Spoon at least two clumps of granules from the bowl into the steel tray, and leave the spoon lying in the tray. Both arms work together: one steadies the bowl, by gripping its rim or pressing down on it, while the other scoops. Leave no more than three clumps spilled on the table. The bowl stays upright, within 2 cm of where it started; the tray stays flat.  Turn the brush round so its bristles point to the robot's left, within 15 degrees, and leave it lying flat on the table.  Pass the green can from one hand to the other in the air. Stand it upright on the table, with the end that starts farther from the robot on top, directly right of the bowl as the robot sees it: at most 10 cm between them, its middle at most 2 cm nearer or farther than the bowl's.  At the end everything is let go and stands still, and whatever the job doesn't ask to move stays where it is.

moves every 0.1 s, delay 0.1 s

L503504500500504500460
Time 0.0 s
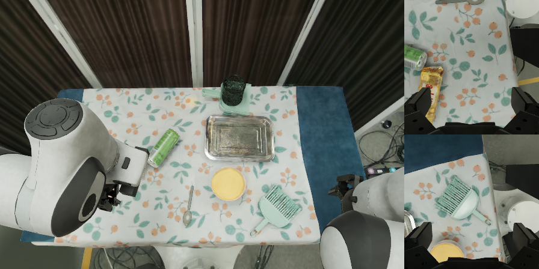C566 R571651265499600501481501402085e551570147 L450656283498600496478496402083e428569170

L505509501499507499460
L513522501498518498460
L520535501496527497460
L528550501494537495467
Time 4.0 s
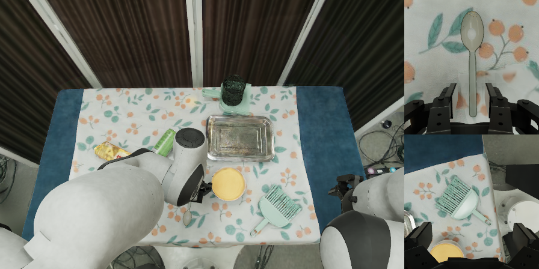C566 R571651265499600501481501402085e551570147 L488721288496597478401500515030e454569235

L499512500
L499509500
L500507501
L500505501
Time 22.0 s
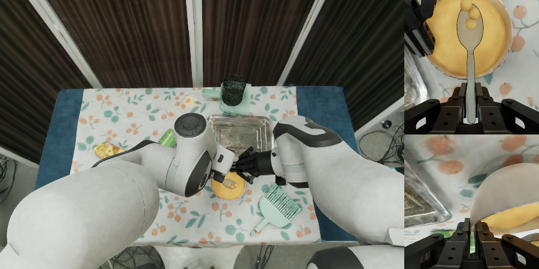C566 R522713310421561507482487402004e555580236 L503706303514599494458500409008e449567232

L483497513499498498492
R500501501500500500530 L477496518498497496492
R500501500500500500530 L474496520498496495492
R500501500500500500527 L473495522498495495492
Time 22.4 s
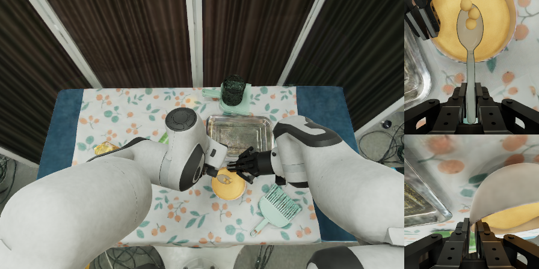C566 R521713311421561507482488402015e555580236 L497705308516599493460500408008e448567233

R501502499500499500519 L473495522498495495492
R501499498500499500511 L479497524498495496492
R502495498 L485498525498494497492
R505485498 L495501529499493500492
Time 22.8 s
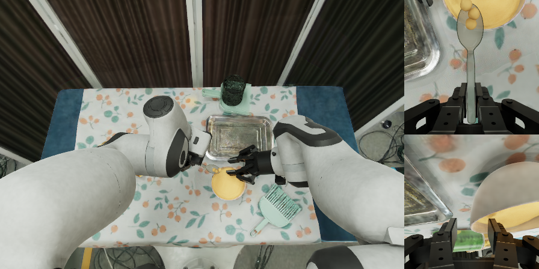C566 R521713311421560507482488402034e555580236 L488704315519598493466500406008e446568235

R507476498 L503504532500492502492
R512467493500497497500 L509506535501490505492
R515460487501495494500 L512508537501489507492
R521463472503489487500 L514508536502490510492
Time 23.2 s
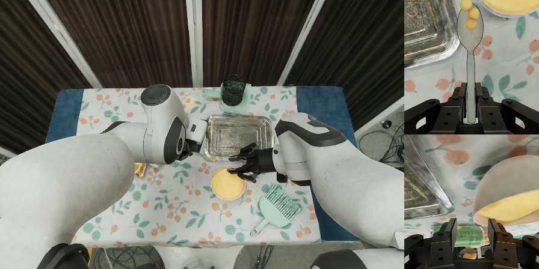C566 R524707311422562505486491401034e556577231 L488705326515599496474500403008e447571241

R524469458506483481500 L516508534502490513492
R528479441509477473500 L519506529504492519492
R531488432512472467500 L522504524505494523492
R531492426514469464500 L525501520506496528492
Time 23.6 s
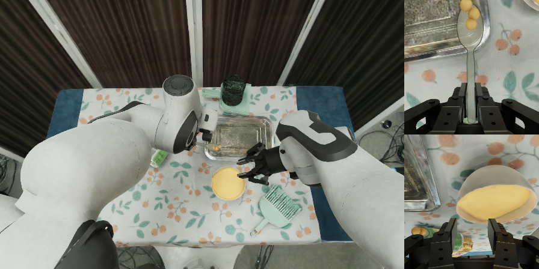C566 R532703299439579493511499401034e556570219 L492706333496600500479499402008e454575246

R532493424516467463500 L527499517507497531492
R533493424517467464500 L527498517507497532492
R533492425518467464500 L528498517508497533492
R529496432517470468500 L527498516508498533492
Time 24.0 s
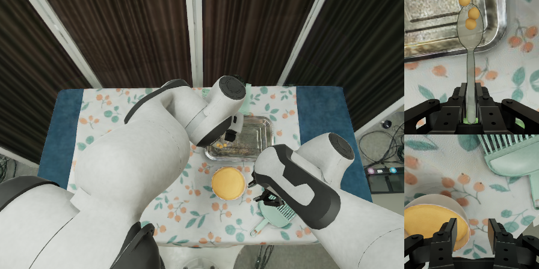C566 R543703280475596488546501411034e557564202 L498705336464593505480498402008e466582248

R524500439517473472500 L527498515509498533492
R517507454514481480500 L527496512509499533492
R513513466512487486500 L527494510509499533492
R509513480509493492500 L526493508509499530492
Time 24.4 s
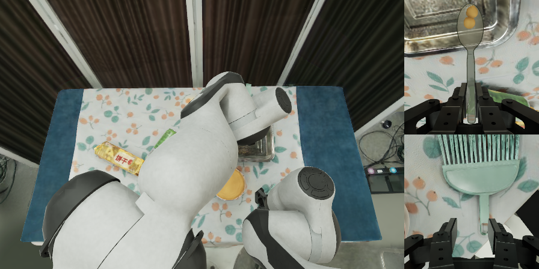C566 R547706267497600495565498424034e558561190 L503703337435575510481497402008e480593250

R506512490506497496500 L526493506508499528492
R503506497505499498500 L522495506507499521492
R502503500505500498500 L518496506506499515492
R501501501504500499500 L513498507504500509492
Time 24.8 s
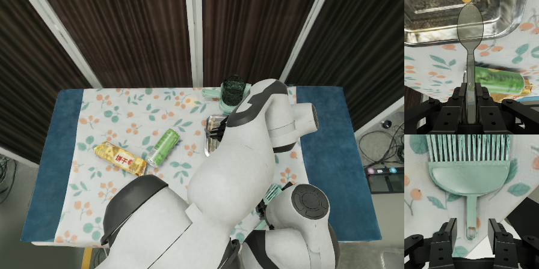C566 R548708265499600496566498425034e557561189 L507701337421560513482498402008e489602250

R501501500504501499500 L509498506503500505492
R501501500504501499500 L507497505502500502492
R501501500504501499500 L506497503
R501501499503500499500 L504496502501500498492
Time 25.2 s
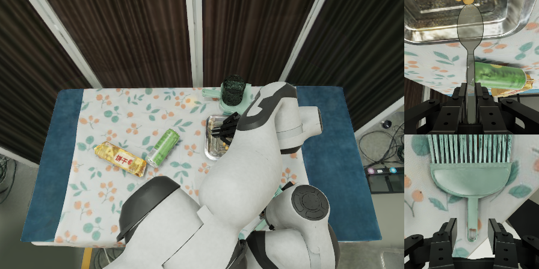C566 R548708266499600498566499425034e557561189 L508702338419557514482499402008e491607251

L501496501500500496492
L496497502499500489492
L491497502497500482492
R500498500 L492500504495500472492
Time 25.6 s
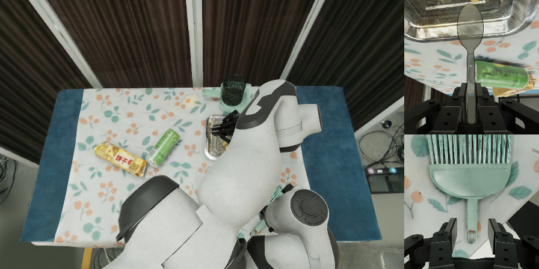C566 R549709265500600499566500425034e557561189 L508701341421560514482500402008e489604252

R500498500 L492501502493500465492
R500498500 L502505501491501460492
R500498500 L512509499491501458492
L521514497491502459492
